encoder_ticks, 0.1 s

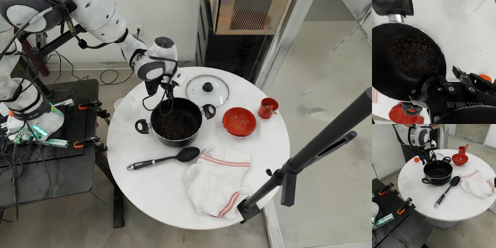R joints -12 35 16 -124 -21 157 16, 545 63 99, -1 2 -100, -8 100 2, 50. Camera 500 -614 939, 10 52 -85, 98 -18 0
1912,2449,2228,638,1804,3832,2231,50

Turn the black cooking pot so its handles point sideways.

1933,2457,2210,648,1790,3836,2252,50
